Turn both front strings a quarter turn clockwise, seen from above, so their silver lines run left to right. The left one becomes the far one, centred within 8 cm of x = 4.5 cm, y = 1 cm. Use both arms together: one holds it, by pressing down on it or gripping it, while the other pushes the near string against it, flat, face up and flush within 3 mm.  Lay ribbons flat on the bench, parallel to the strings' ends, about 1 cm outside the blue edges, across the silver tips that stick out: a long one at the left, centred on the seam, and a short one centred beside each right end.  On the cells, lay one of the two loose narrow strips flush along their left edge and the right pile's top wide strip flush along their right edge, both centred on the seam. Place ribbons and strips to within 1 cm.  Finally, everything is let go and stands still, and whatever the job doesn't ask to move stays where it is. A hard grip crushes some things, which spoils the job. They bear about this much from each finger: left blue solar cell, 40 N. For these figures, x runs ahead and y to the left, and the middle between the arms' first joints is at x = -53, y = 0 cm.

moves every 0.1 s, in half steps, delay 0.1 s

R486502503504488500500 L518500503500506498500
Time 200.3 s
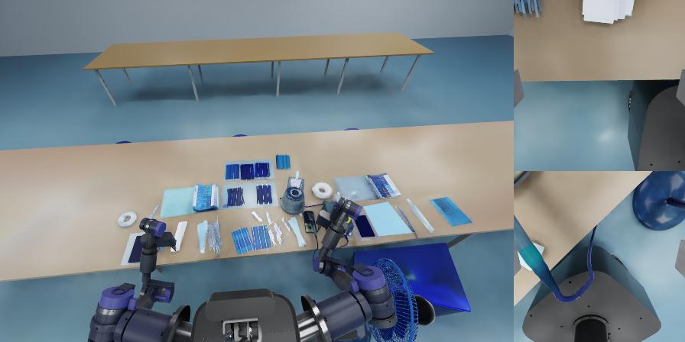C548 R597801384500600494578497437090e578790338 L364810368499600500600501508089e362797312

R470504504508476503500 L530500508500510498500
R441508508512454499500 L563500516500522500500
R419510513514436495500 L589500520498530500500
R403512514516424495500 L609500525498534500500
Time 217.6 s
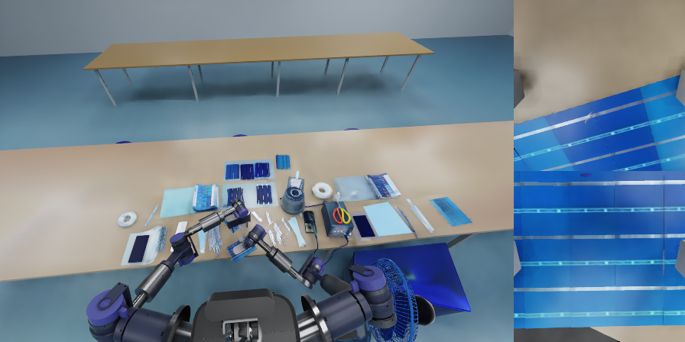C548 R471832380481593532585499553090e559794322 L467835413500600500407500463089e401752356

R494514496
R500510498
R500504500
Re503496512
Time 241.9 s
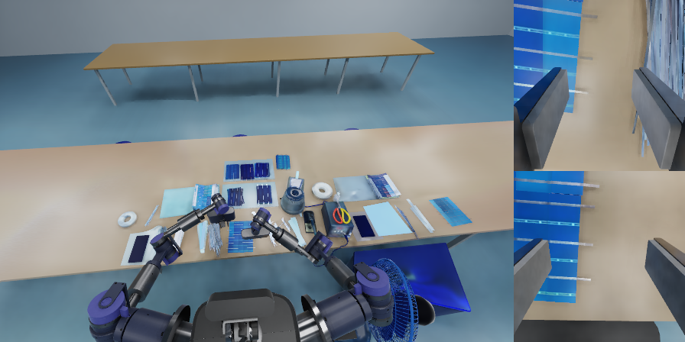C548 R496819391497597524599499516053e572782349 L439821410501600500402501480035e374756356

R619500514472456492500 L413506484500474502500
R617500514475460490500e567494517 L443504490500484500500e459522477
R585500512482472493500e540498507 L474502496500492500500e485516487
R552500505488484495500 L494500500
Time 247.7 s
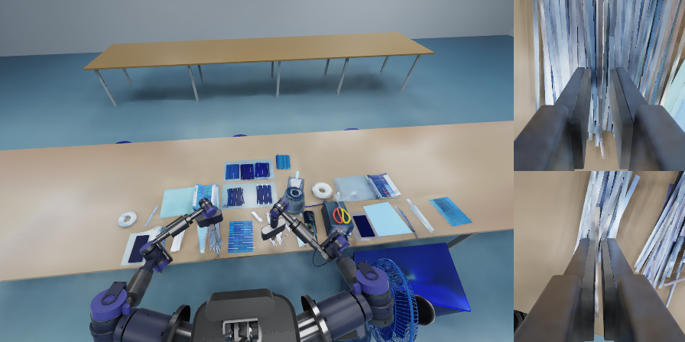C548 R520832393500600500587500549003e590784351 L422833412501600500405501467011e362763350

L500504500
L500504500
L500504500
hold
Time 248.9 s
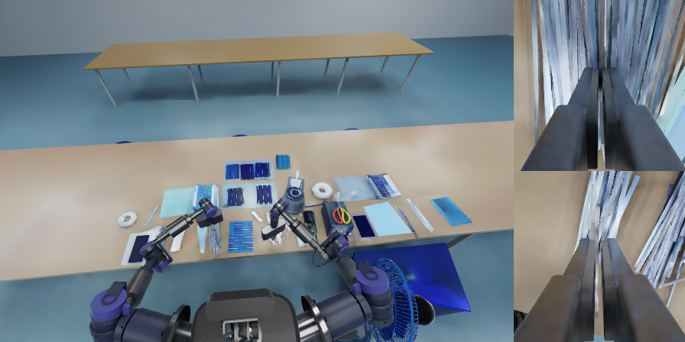C548 R520832393500600500587500549003e590784351 L422833412501600500405501467002e362764350

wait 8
R500494500 L500494500
R500486500 L500488500
R486470499500508500498 L508474501500504500498
R472460500500516500498 L518462501500508500498
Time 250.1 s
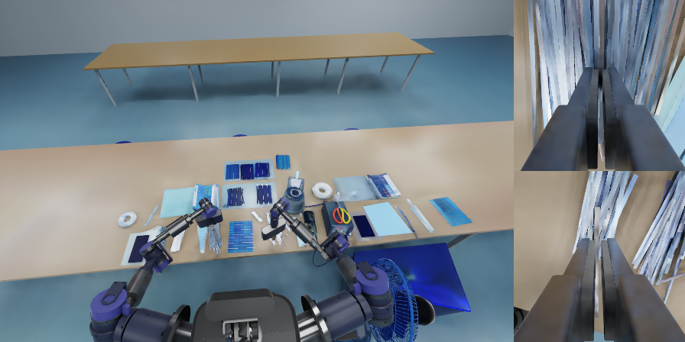C548 R520830392501600500588499548003e588783351 L422832412500600500405500468002e363763350

R436470500500534500498 L546466503500520500498
R406482498500550500498 L570476505500530498498
R398502495500548500498 L580496505500532498498
R400522495500542500498e400492467 L578516507500530500498
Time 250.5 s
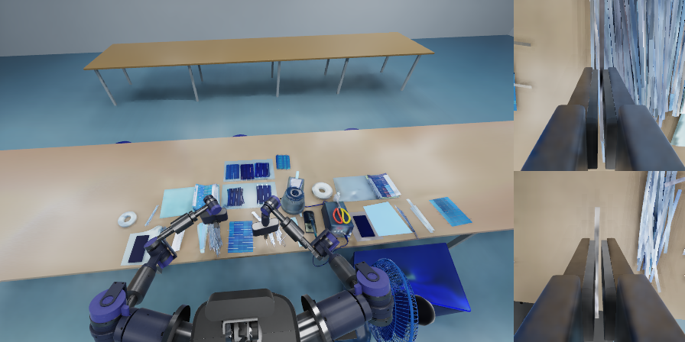C548 R503826393501600500599499517003e573780351 L434826413501600500401501488002e370759354

R432522497500526500498e430498469 L556518504500518500498
R458516493500512502498 L534516502500508500498
R482510497 L514510501
R496502500
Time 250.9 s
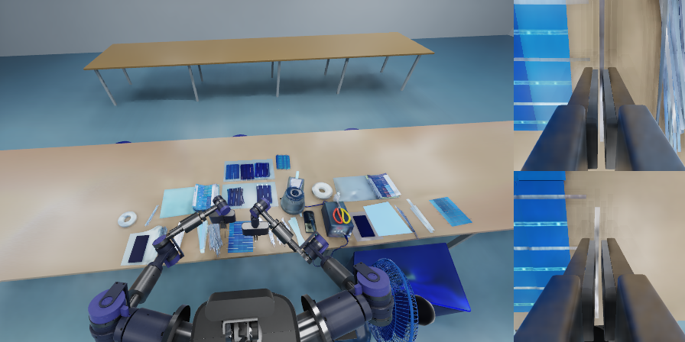C548 R493829392501600500600499504003e561779347 L443830413501600499400501497002e378758355

hold
hold
R498504502 L504504494
R496510502 L507508486
R494516502 L507514482
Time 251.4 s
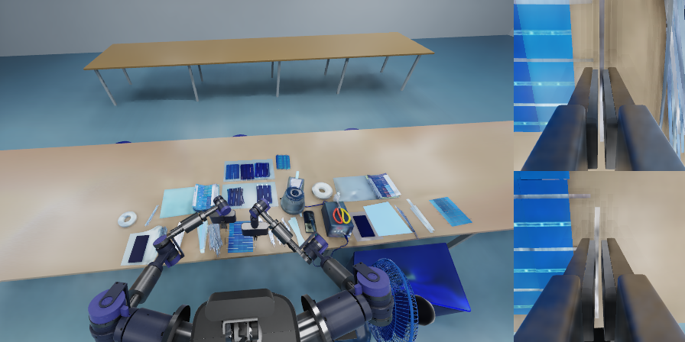C548 R492830392500600500600500503003e561779347 L443830413501600499400501497002e379759355

R492520501 L509520479
R494516502 L507516486
R498508500 L502512496
L500506500
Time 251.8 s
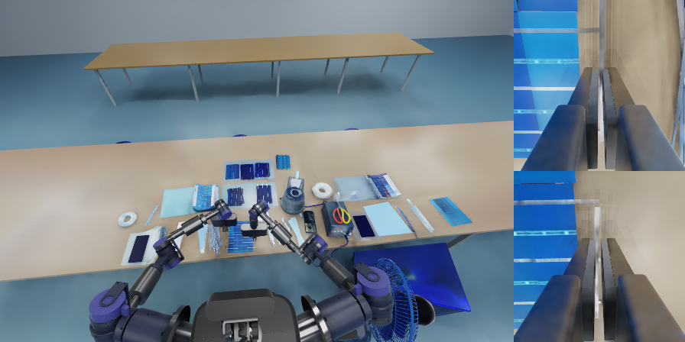C548 R491833393500600500600500503003e560779346 L445833409501600499400501497002e379761353

hold
R500500500500498500514 L500500500502500500514
R500500500500498500510 L500500500502500500510
L500500500
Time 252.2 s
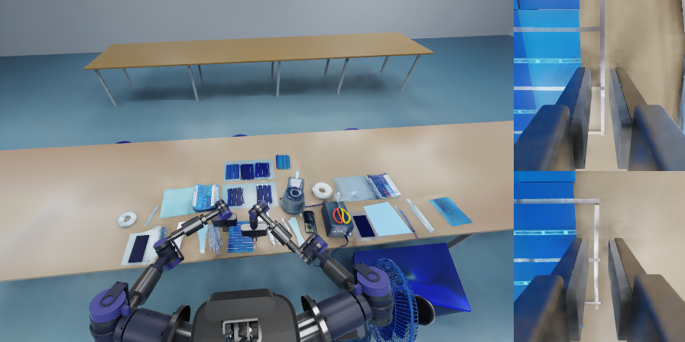C548 R491834393500600500600500503013e560779346 L445834410501600500400501497012e379761353

L502498500
R500488500 L500486500
R500476500 L500478500
R504470502 L496468498
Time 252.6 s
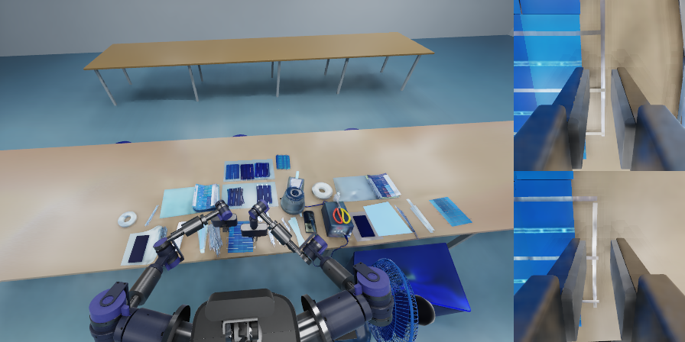C548 R491833392501600500600499504014e560779346 L445833409500600500400500497012e378761353

R506466504 L490462497
R527458520500504500535e501492508 L460452491500500500540
R546448535500508500535e511490515 L433442483500500500540
R561462548500530500517 L399460481500498500521
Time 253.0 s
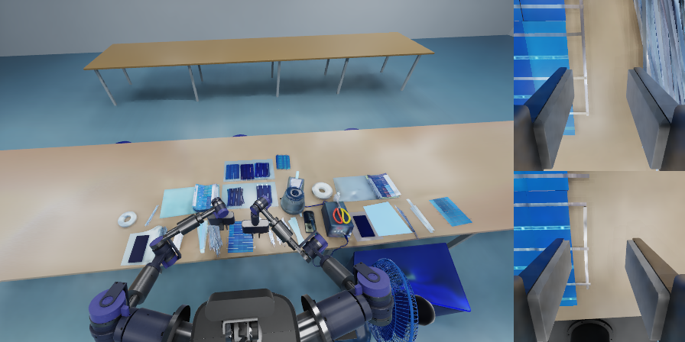C548 R495824395501600499600499502040e561777348 L439823408500600500400500497041e372759354

R570480555500550500500 L381480482
R572492555500566500500 L375492484
R569498553500576500500 L379498486e408516460
R561500546500574498500e502504494 L412502490500496500500e440514466
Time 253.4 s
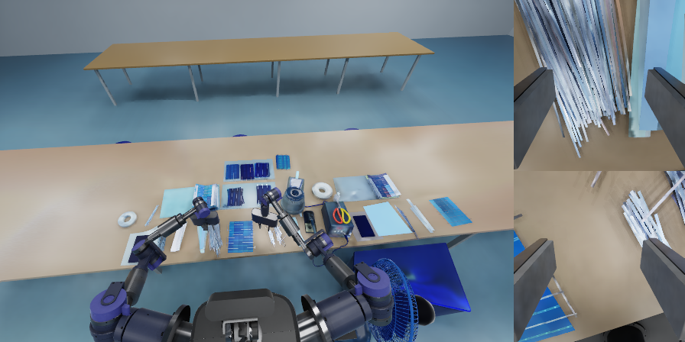C548 R509819406500600500592500461049e565777351 L416819404501600500400501497052e353760349

R557500544500570500500e496502494 L444502492
R540502531500550500500 L474500496
R527500518500530500500 L494500500
R513500509500514500500
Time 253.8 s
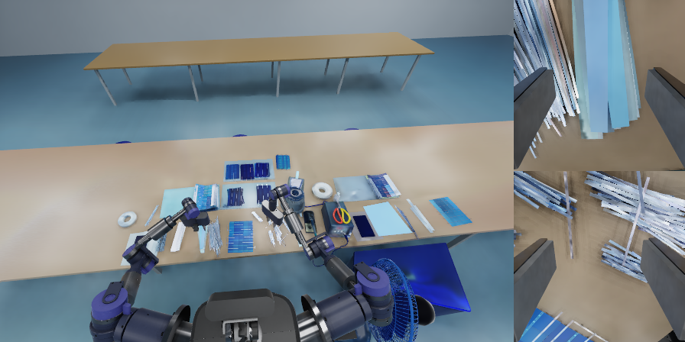C548 R520819414501600500566499425049e566777351 L404819403501600500400501495052e344762345

R504500502
hold
hold
R494508504500498500462 L500508498500500500475
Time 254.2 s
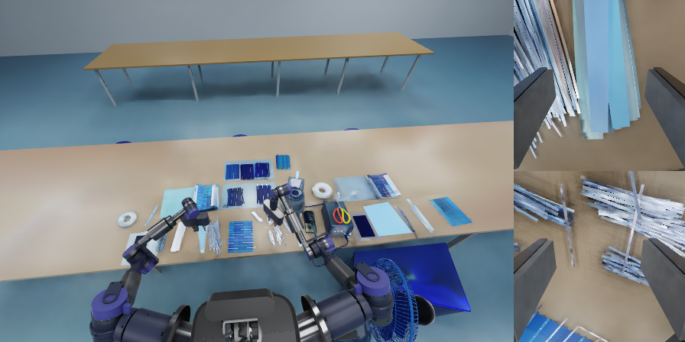C548 R521819415501600500563499422049e566777351 L405819403501600500400501495052e344762345

R488516505500498500462 L500518494500500500475
R478534507500494500480 L503536488500500500492
R467544512500492500500 L503550484
R471546510500494500500 L501550484
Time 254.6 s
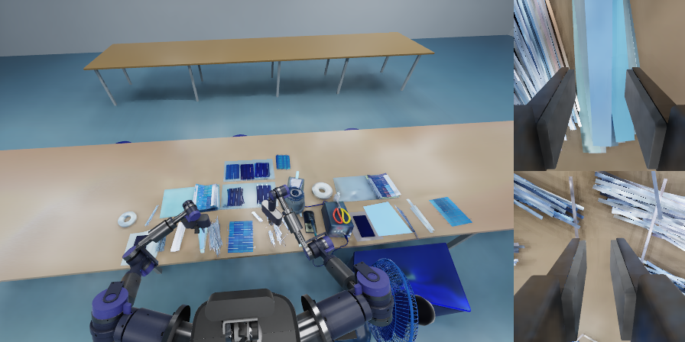C548 R518825417501600500565499424013e565777351 L405824402501600500400501495028e344764343

R480540507 L501544488
R490528503500498500500 L500530494
R496516500 L500516498
R500506500 L500506500
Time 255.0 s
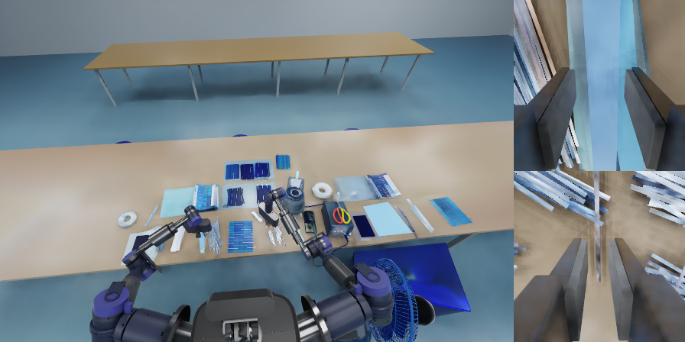C548 R514832418501600500567500425012e563776350 L406832399501600500400501495028e343767340

hold
hold
hold
R500502498500498500500
R500504498
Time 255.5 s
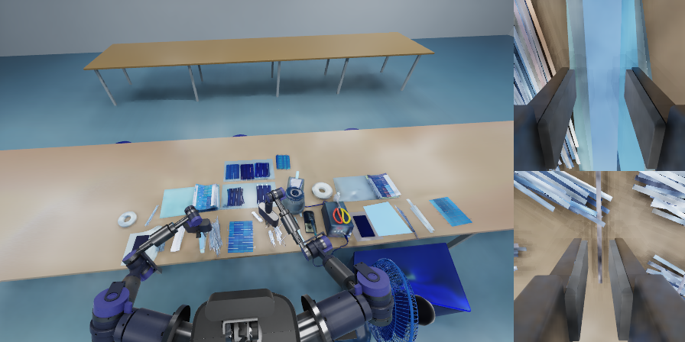C548 R514832418501600500567500426012e563776350 L406832399501600500400501495028e343767340

hold
R500504498
R500504498
R500504500
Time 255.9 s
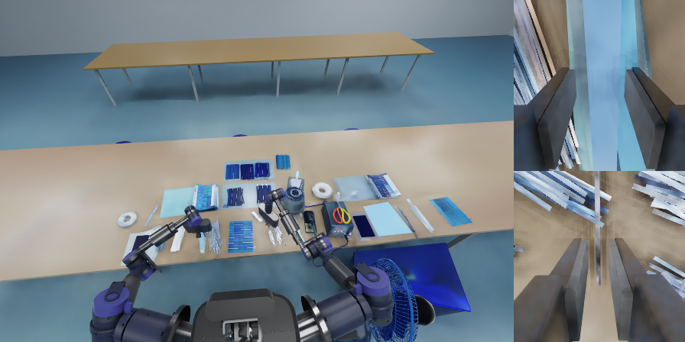C548 R514833418501600500567499426012e563777350 L406832400501600500400501495028e343767340

hold
R500504500
R500504500
R500504500
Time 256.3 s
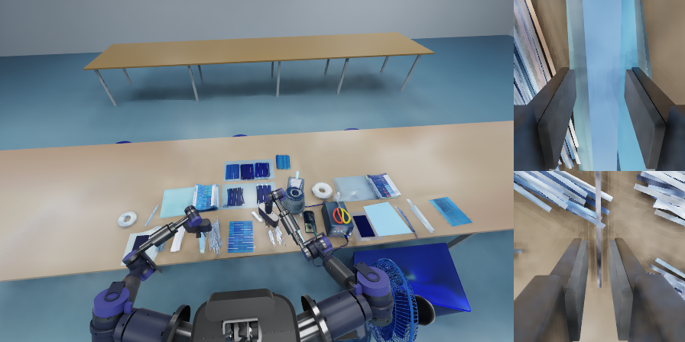C548 R514834418501600500567500426012e563777350 L406832400501600500400501495028e343767340

R500504498
R500504498
R500504500
R500504500
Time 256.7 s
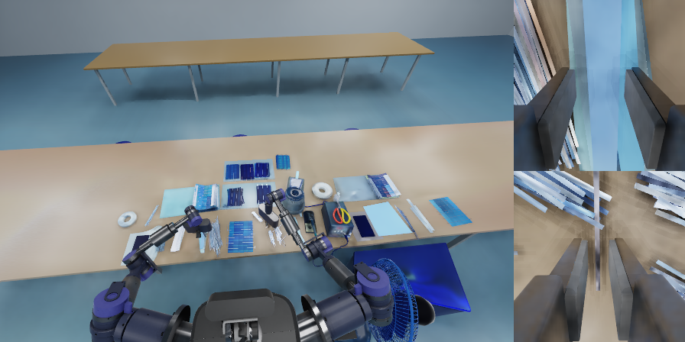C548 R514834418501600500567500426012e563777350 L406832400501600500400501495028e343767340

hold
R500502500500498500489
R500500500500498500489
Re490500495
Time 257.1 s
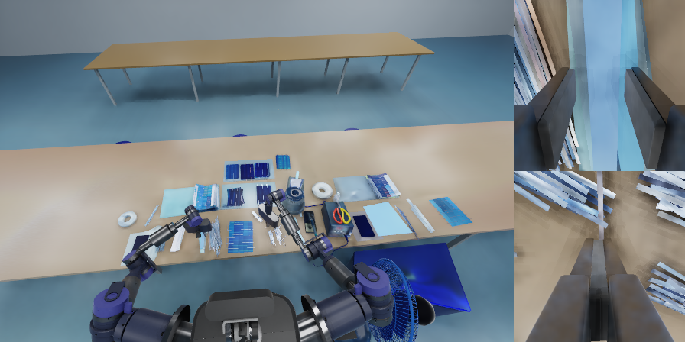C548 R514835418501600500568500426000e563777349 L406832400501600500400501495028e343767340

Re490500495
hold
hold
hold
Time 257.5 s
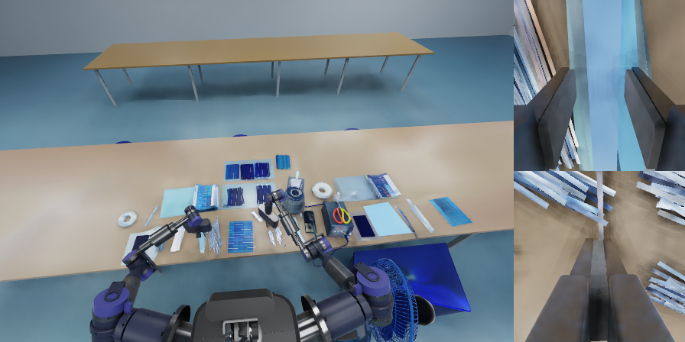C548 R514835418501600500568499427000e563777349 L406832400501600500400501495028e343767340

hold
R500498500500500500514
R500496500500500500510
R500492500
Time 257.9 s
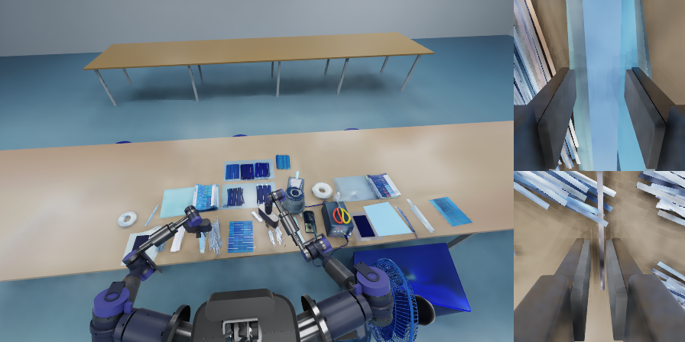C548 R514835418501600500568499427011e562777349 L406832400501600500400501495028e343767340

R500488500
R500492500
hold
hold
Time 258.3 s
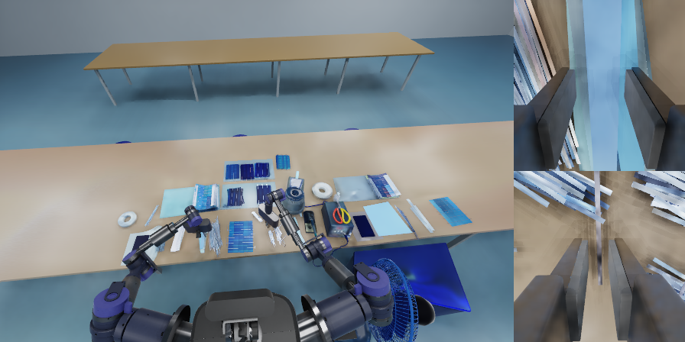C548 R514834418501600500568499427011e562777349 L406832400501600500400501495028e343767340

hold
R500502500
R502504500498498500500
hold
R500502500
R500504500
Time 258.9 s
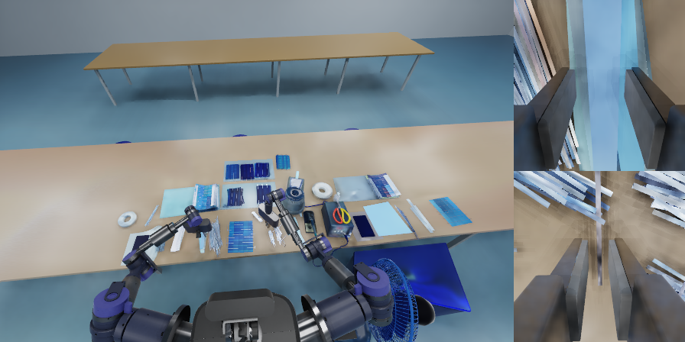C548 R514834418501600499568499427011e562777349 L406832400501600500400501495028e343767340

R500506500
R500506500
hold
hold
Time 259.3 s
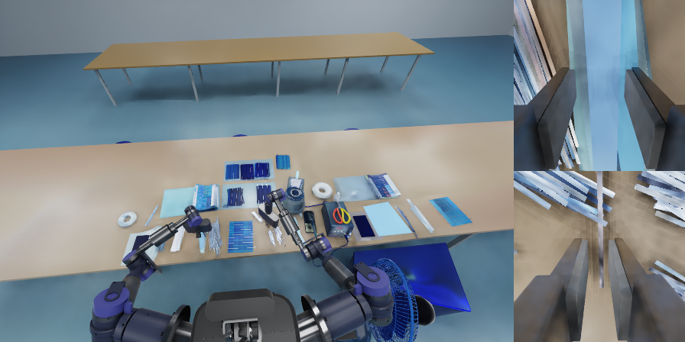C548 R514834418501600499568499427011e562777349 L406832400501600500400501495028e343767340

R500504500
hold
R500504500
R500504500
R500504500500500500489
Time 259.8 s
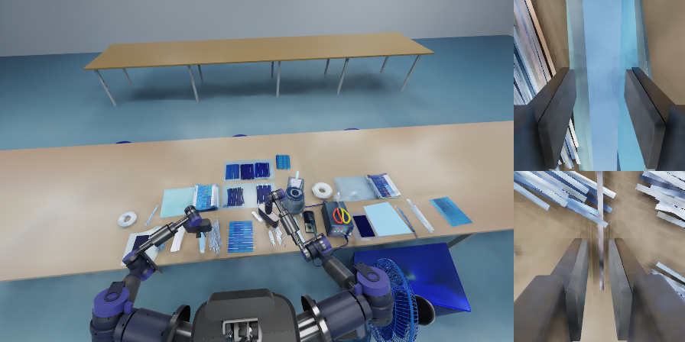C548 R514835418501600499568499427011e562777349 L406832400501600500400501495028e343767340

R500502500500500500489
hold
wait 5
R500498500500500500514
R500496500500500500510
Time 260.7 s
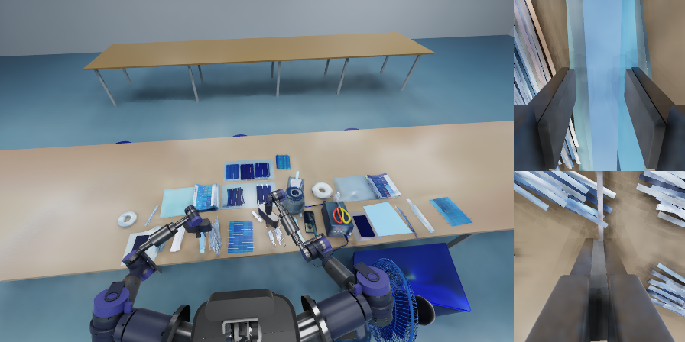C548 R514835418501600499568499427005e562777349 L406832400501600500400501495028e343767340

R500490500
R500486500
R500492500
hold
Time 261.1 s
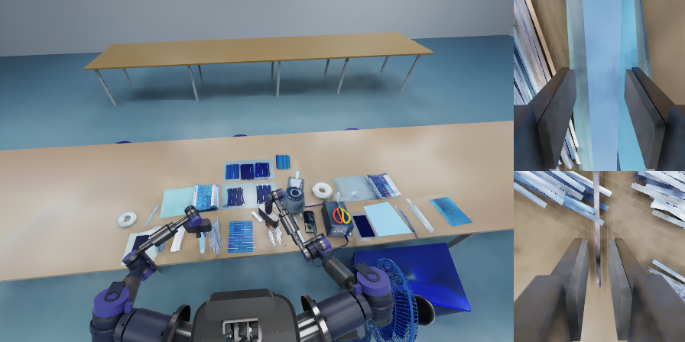C548 R514834418501600499568498427011e562777349 L406832400501600500400501495028e343767340

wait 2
R500502500502498500500
R500504500
hold
R500504500
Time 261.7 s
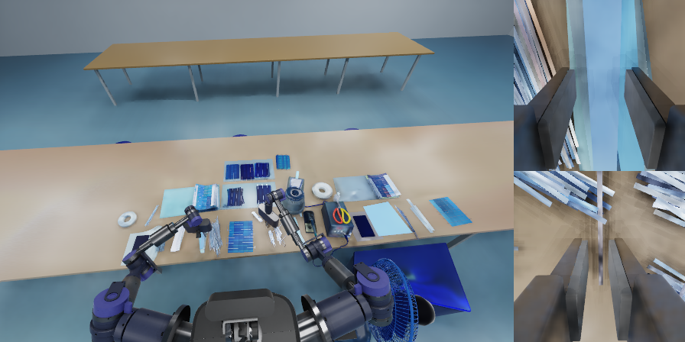C548 R514834418501600500569499428011e562777349 L406832400501600500400501495028e343767340

R500504500
hold
R500504500
R500506500
hold
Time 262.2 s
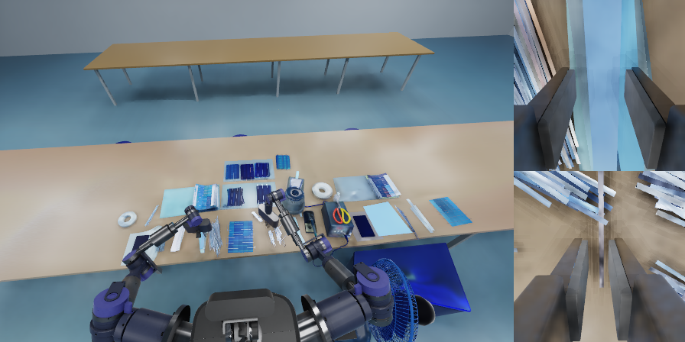C548 R514835418501600500569500428011e562777349 L406832400501600500400501495028e343767340

hold
R500504500
R500506500
R500506500
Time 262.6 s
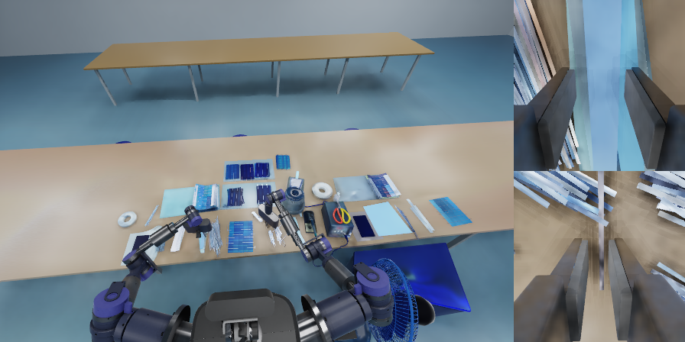C548 R514835418501600500569500428011e562777349 L406832400501600500400501495028e343767340

R500502500500498500489
R500500500500498500489
hold
hold
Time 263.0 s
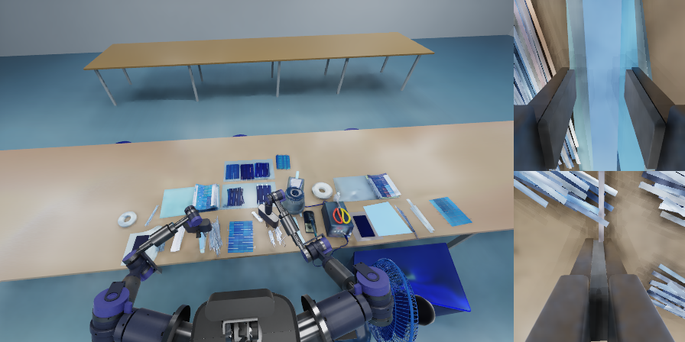C548 R514836418501600500570500428000e562778349 L406832400501600500400501495028e343767340

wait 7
R500498500500500500514
R500496500500500500510
R500492500
R500488500
R500492500
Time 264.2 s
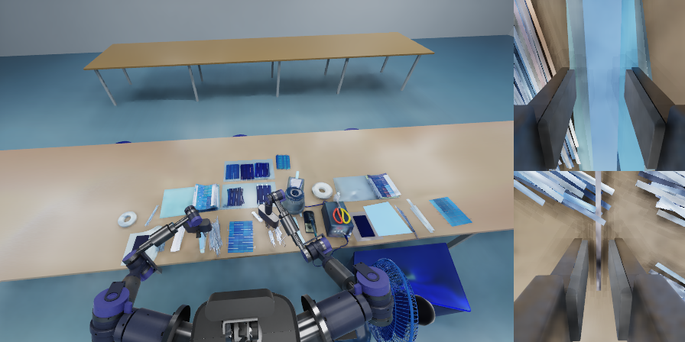C548 R514835417501600500570499428011e562778349 L406832400501600500400501495028e343767340

hold
hold
hold
R504488498
R506476496
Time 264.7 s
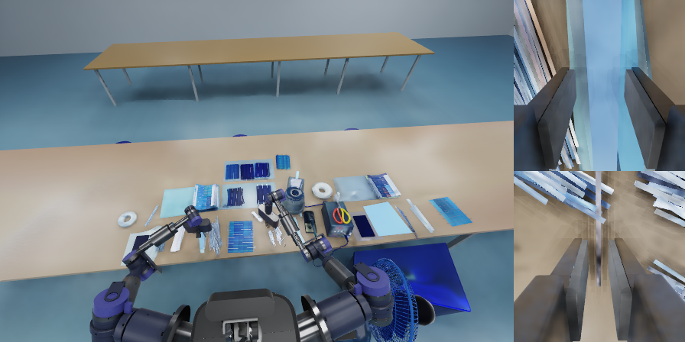C548 R514834417501600500570499428011e563778349 L406832400501600500400501495028e343767340

R525466486500498500523
R544460473500496500523
R571472459500494500507
R590482448500492500500
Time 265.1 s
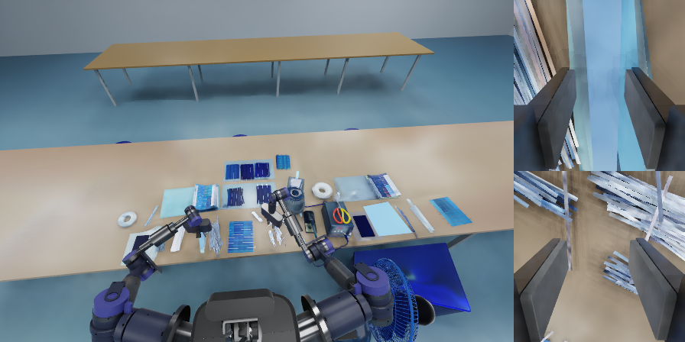C548 R521826413501600500572500430035e567780347 L406832400501600500400501495028e343767340

R594492446498492500500
R586494450498492500500
R561496464e534526472
R538498478500498500500e515516479
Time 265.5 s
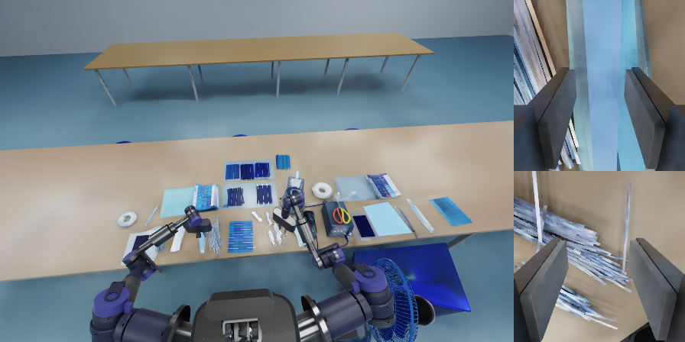C548 R538824403500600500576499435035e580789342 L406832400501600500400501495028e343767340

R519500489
R504500496
hold
hold
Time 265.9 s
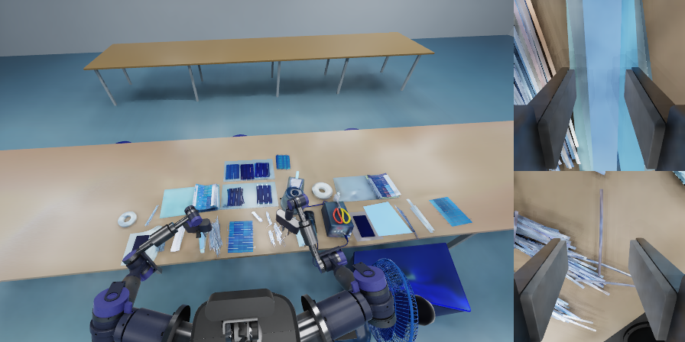C548 R542823401500600500576500435035e582791339 L406832400501600500400501495028e343767340

R504512502500500500476
R506526504500502500476
R508542505500504500492
R510552505
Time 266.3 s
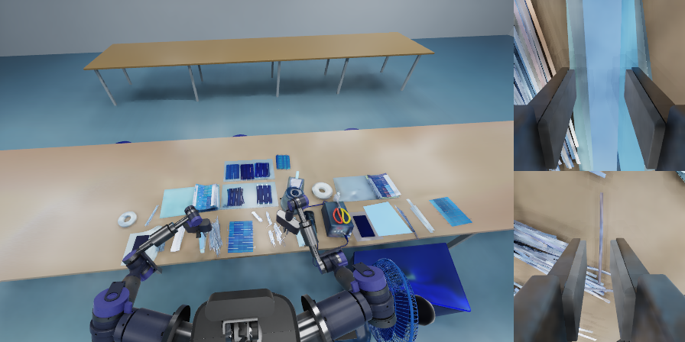C548 R542828401500600500576500435013e583792338 L406832400501600500400501495028e343767340

R508540501
R502522500
R500510500
hold
